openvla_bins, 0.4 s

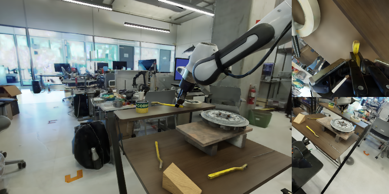R 176 43 794, -25 78 58, -30 50 -81, 9. Camera 358, 2 -98 -20

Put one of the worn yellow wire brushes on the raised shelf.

128 131 128 129 128 129 66
